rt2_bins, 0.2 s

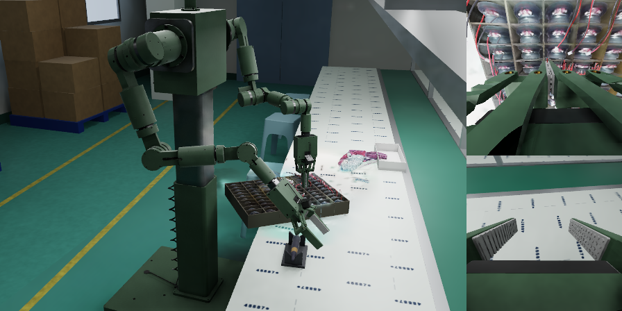R 662 -436 189, 72 -3 -69, -3 -100 2, 85. L 482 185 86, 5 -6 -100, -79 -62 0, 1. Base. Camera 826 -1669 898, -32 88 -34, 94 34 0

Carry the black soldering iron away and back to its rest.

0 128 128 128 128 128 128 0 131 133 133 128 128 128 255 128 128 128
